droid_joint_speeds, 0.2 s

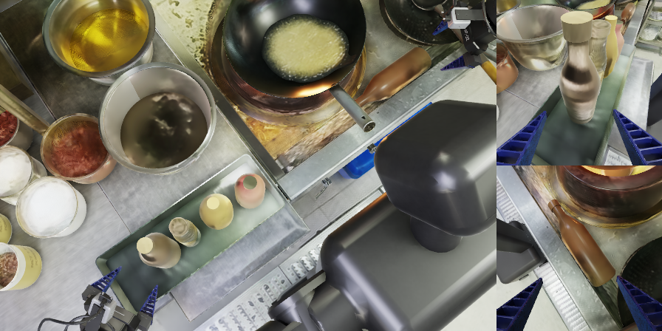R joints 73 -106 -47 -87 33 -57 -3, 283 -477 164, 24 44 -86, 84 -53 -3, 103. L joints -5 94 -51 -56 7 -85 45, 263 456 167, 42 -79 -45, -88 -47 -1, 91. Camera 109 263 1165, 21 -16 -97, -59 -81 0

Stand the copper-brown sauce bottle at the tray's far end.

[0.08, -1.05, 0.05, 0.49, 0.10, -0.23, -0.11, 0.00, 0.01, 0.01, 0.00, -0.01, 0.01, 0.00, 0.00, 0.12]
